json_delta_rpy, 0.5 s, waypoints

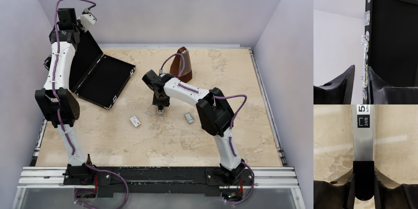R 346 -16 32, 36 -6 -93, -15 -99 1, 25. L 561 410 281, 77 33 -54, -25 -62 -74, 21. Camera -157 6 955, 48 0 -88, 0 -100 0

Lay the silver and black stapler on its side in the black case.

{"right": {"position": {"x": 1.8, "y": 4.4, "z": 49.3}, "rotation": {"roll": 2.1, "pitch": -0.7, "yaw": -0.1}, "grip": 0.00}, "left": {"position": {"x": -18.5, "y": -30.9, "z": 4.6}, "rotation": {"roll": -0.5, "pitch": 2.9, "yaw": 0.7}}}
